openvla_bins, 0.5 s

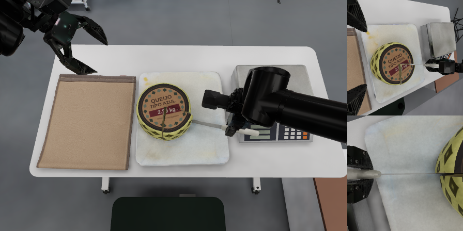R 202 49 842, -4 37 93, 27 -89 36, 16. L -197 -158 670, 62 41 67, -20 91 -37, 94. Camera 866, 1 -37 -93

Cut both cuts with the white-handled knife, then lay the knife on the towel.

128 128 129 126 133 127 0 128 128 128 128 128 128 255
